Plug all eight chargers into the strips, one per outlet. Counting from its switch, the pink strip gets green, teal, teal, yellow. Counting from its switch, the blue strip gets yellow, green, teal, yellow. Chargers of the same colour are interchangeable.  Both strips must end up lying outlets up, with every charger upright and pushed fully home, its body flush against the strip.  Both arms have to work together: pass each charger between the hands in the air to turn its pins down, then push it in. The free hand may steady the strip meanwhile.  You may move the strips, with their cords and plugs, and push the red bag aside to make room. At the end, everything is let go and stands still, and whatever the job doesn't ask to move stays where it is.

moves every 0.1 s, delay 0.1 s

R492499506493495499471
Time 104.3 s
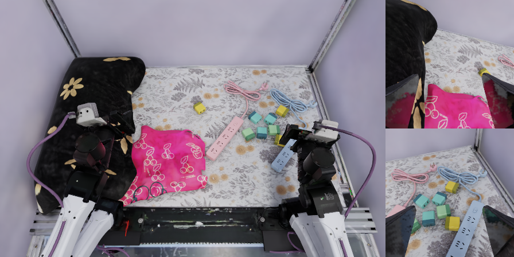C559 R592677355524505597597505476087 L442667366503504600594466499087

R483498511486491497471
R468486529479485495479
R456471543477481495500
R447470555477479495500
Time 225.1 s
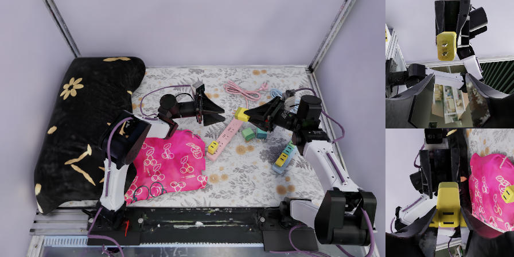C559 R551682374429530564527595486026 L529683374599487501487401509043

R576562525474522455490 L490484488505502497500
R583563503468516452490 L494484487505502498500
R587560486464511450490 L496486488504502498500
R590550465459504450490 L496487489503502498500
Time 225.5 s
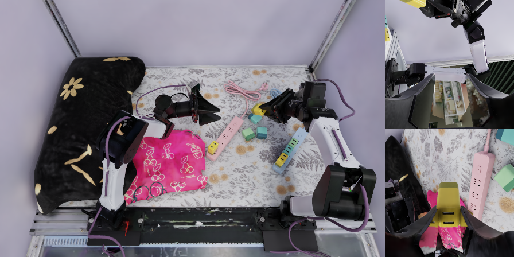C559 R571695386463565566555573459026 L527683375599486502486401508043

R590541450455498451490 L496488489503502499500
R582528452458496459490 L497489491503501499500
R573518458463495466490 L498492493
R555517470473497478490 L499497497
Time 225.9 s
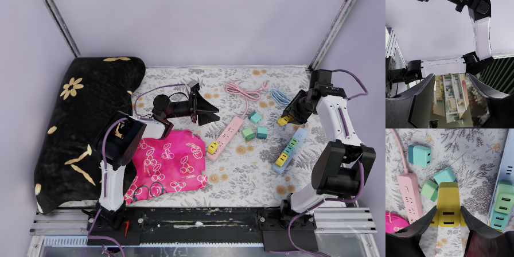C559 R597705380502593537577522440026 L525679372599484500484401505043

R542519480481499487490 L500503500
R527518483487501494490 L501505501
R518515485490501497490 L501505502
R511508487493501499490 L501505502
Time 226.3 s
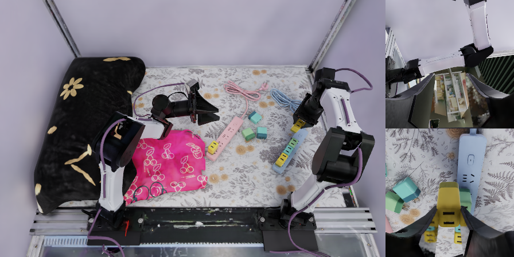C559 R607711378511596524579506439026 L525679372599484500484401505043

R508506488494501499490 L501504502
R506505489494501499490 L501504502
R505505489494501500490 L501504502
R505505489494501500490 L501504502
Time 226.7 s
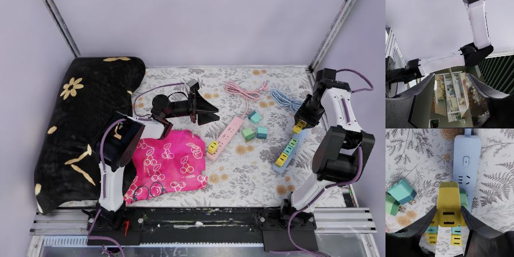C559 R608711377512596524579505438026 L525679372599484500484401504043

R504504489495501500490 L501504502
R504503490495501500490 L501504501
R502501492496500500490 L501504501
R500501494 L501504501
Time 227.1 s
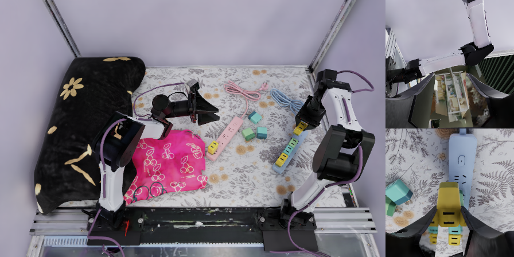C559 R609712376512597521578504438026 L525679372599484500484401504043

R500500497 L501504501
L501503501
L501503501
R500498502
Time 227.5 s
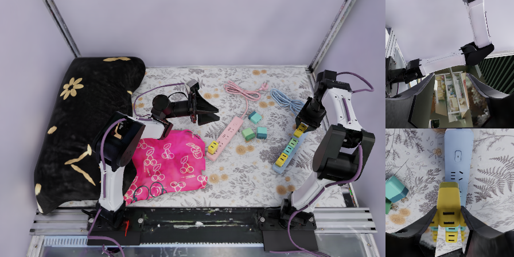C559 R609713374512598518578502438026 L525679372599485500485401505043

R500498502
R500498502
hold
hold
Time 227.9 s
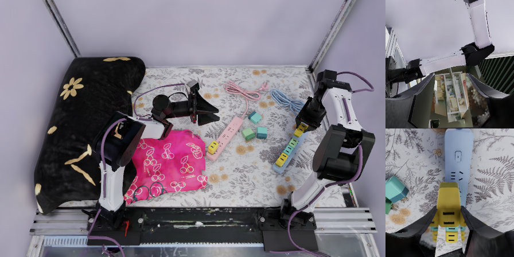C559 R609712374512598518578502438026 L525680372599485500485401505043

hold
R501503502
R502506504501501500490
R503514502500501500490
R504521501498502501490
R504523499497502501490
R502524495496501501490
R500518494497501501490
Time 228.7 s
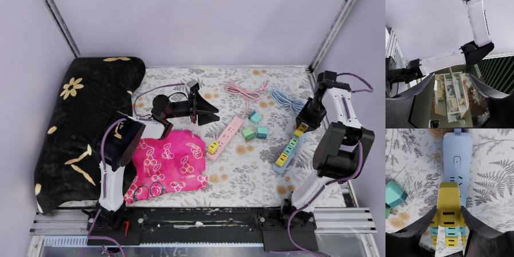C559 R610716375512598516578501437026 L525680372599485500485401505043

R499512496
R500509498
R500508498
R500508497
R500509497
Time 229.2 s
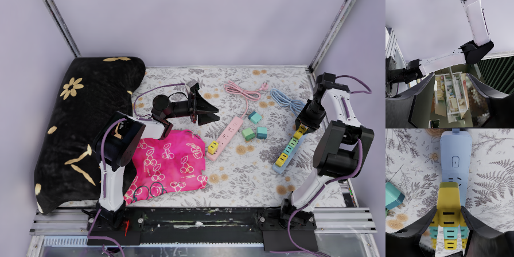C559 R610717374511598516578501437026 L525680372599485501485401505043

R500507497
R500505499
hold
hold
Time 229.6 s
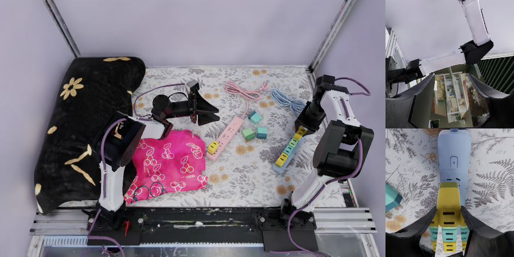C559 R610719374511598515577501437026 L525680372599485501485401505043

hold
hold
R499504498498500501490
R499507498497500501490
R499510498496500501490
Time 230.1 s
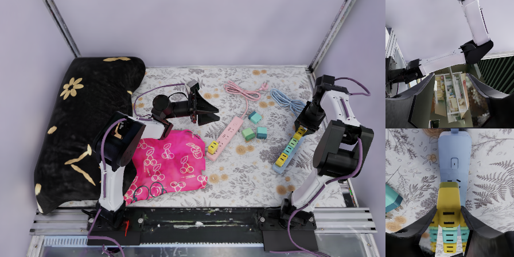C559 R610719374511598515577501437026 L525680372599485501485401505043

R499510498496500501490
R499509497496500501490
R499508497497500501490
R499509498
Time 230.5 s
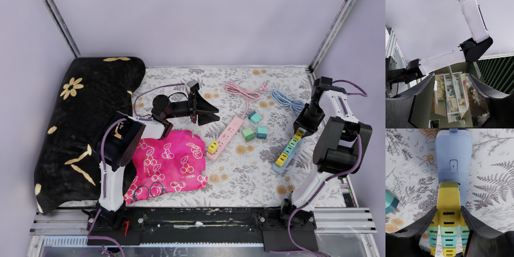C559 R610723374510599511577499437026 L525680372599485501485401505043

R499510499
R498515495497500501490
R497519490494500501490
R496523487492500502490
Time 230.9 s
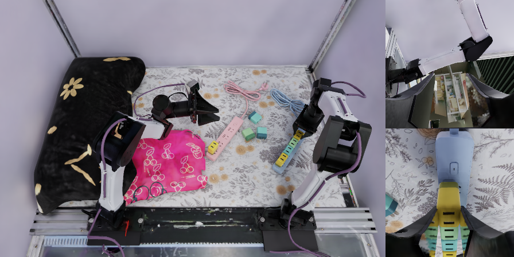C559 R610725374510599511577499437026 L525680372599485501485401505043

R496526483490500502490
R495528480489500503490
R494529478488500503490
R494529478488500503490
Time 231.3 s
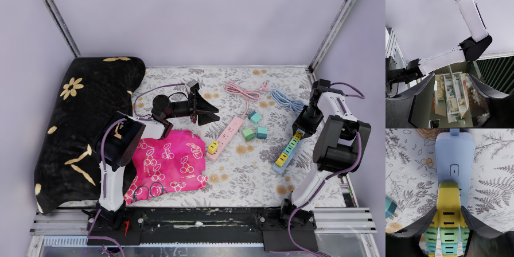C559 R610726374510599511577499437027 L525680372599485501485401505043

R494528478488500503490
R495528478488500503490
R495528479488500503490
R494528478488500503490
R494528478488500503490
R494528478488500503490
R494528478488500503490
R498512489493500501518
R501496500499500499518
R500493495496500500516
R498483493497500501500
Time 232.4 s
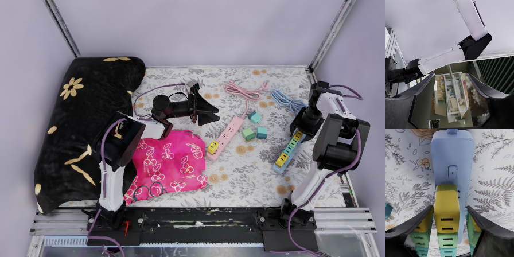C559 R610728372509599507577497437043 L525680372599485501485401505043

R496468498499492501515
R495456505501484501515
R486455523505467501511
R477461536509452502500
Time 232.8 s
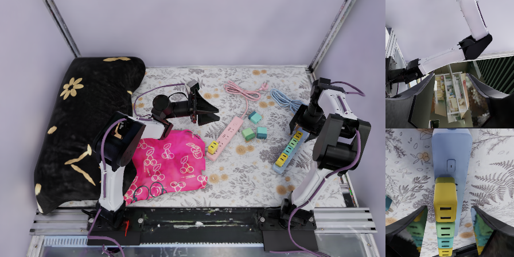C559 R610723373509599507581497441057 L525680372599485501485401505043

R461477541508440503500
R452492542506434503500
R448501543506432502500
R446503545508431502500
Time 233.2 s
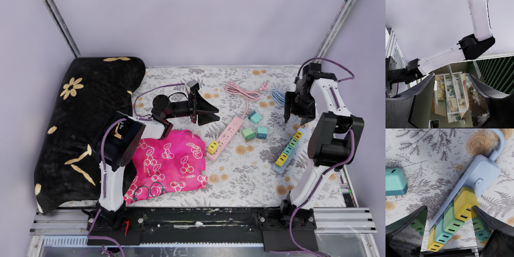C559 R600718387501598518600499497058 L525680372599485501485401505043

R445501547512437502500
R443501549515443503500
R448507540513457505500
R454512531510468506500
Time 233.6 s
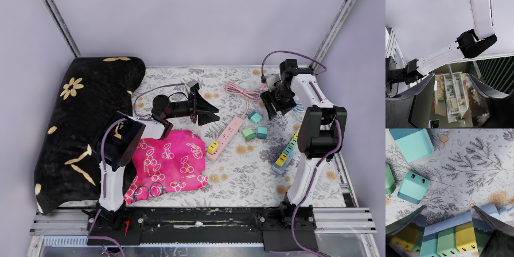C559 R587721396491597521589499545058 L525680372599485501485401505043

R466510520506480506500
R475507513504487505500
R482502508503491505500
R485499506503494505500
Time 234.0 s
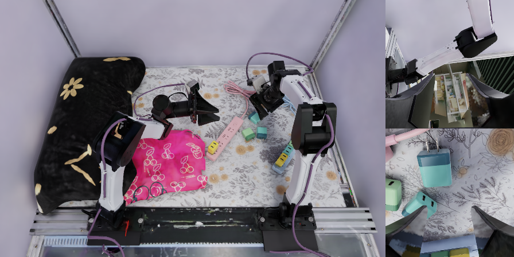C559 R580726401485596522579499561058 L525680372599485501485401505043

R486498504502495505500
R487498502501496504500
R487499501501496504500
R487499501501496504500
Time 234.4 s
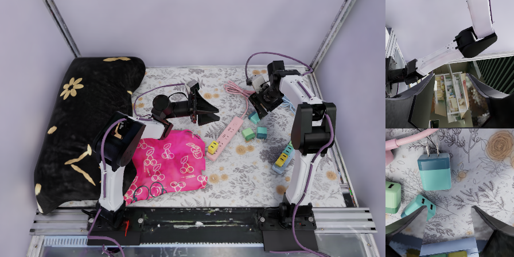C559 R579726402484596523578498562058 L525680372599485501485401505043

R488499501501496504500
R489499500500496504500
R493499500500497503500
R496499500
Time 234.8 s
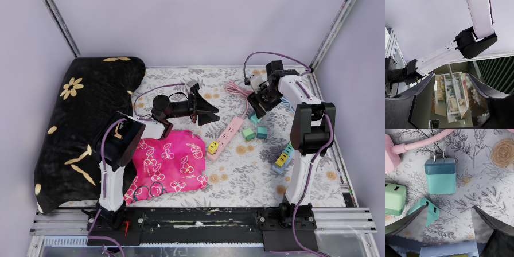C559 R576726402480595523576500565058 L525680372599485501485401505043

hold
hold
hold
hold
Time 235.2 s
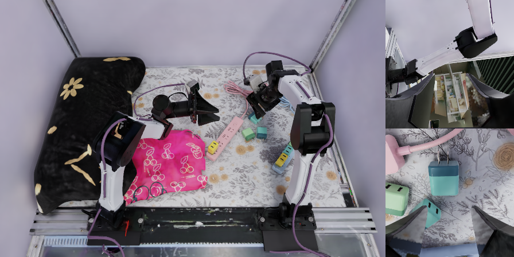C559 R576726402479595523576501565058 L525680372599485501485401505043

R499501501
R497503503
R492507505501500500500
R489511508502500501500
R488518511503500501500
R490526511503500501500
